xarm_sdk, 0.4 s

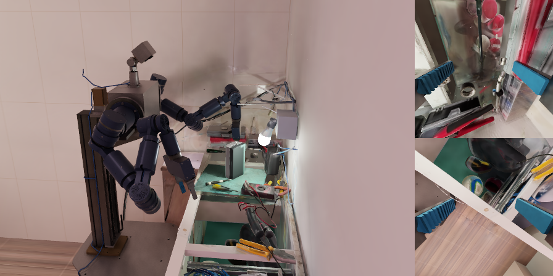R 318 -422 137, 30 1 -95, 58 -79 18, 91. L 493 325 74, 7 28 -96, 2 96 28, 92. Camera 526 -1714 845, -10 93 -34, 99 10 0
right.set_servo_cartesian([318.3, -422.3, 137.1, 169.4, -14.2, 38.8])
right.set_gripper_position(844)
left.set_servo_cartesian([492.8, 325.3, 74.5, 163.7, 3.4, 178.1])
left.set_gripper_position(845)

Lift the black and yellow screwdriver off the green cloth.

right.set_servo_cartesian([359.5, -343.6, 108.3, 176.2, -15.2, 21.4])
right.set_gripper_position(850)
left.set_servo_cartesian([493.7, 325.0, 76.7, 163.7, 3.7, 178.4])
